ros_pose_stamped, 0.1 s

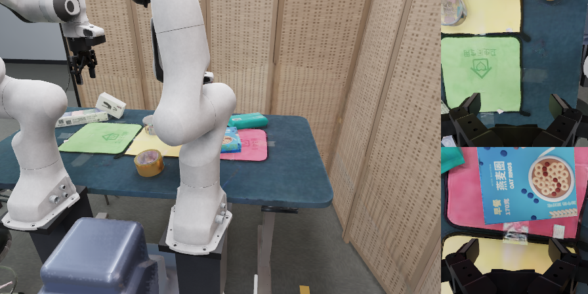R 474 -139 117, 3 -17 -99, -99 -17 0, 85. L 330 260 308, -2 1 -100, -100 -4 2, 85. Camera -664 -423 636, 86 15 -49, 17 -99 0
right_pose: {position: {x: 0.4735, y: -0.1392, z: 0.1167}, orientation: {x: 0.762, y: -0.642, z: 0.065, w: 0.056}}
right_gripper: {position: 0.0850}
left_pose: {position: {x: 0.3297, y: 0.2603, z: 0.3077}, orientation: {x: 0.719, y: -0.694, z: -0.011, w: 0.004}}
left_gripper: {position: 0.0850}

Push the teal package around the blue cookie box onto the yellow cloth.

right_pose: {position: {x: 0.4636, y: -0.1343, z: 0.1205}, orientation: {x: 0.783, y: -0.615, z: 0.067, w: 0.054}}
